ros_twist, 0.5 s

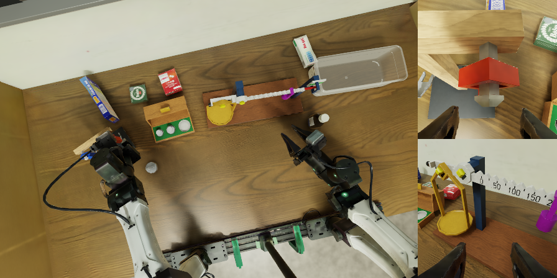R 358 -121 204, 87 44 -21, 45 -89 -1, 37. L 442 420 145, 64 26 -72, 37 -93 0, 45. Camera 330 135 935, 9 -1 -100, -22 -97 -1

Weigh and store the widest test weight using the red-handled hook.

right_twist: {linear: {x: -0.001, y: 0.000, z: -0.002}, angular: {x: 0.00, y: 0.00, z: 0.00}}
right_gripper: {position: 0.037}
left_twist: {linear: {x: 0.001, y: 0.000, z: -0.001}, angular: {x: 0.00, y: 0.00, z: 0.00}}
left_gripper: {position: 0.046}
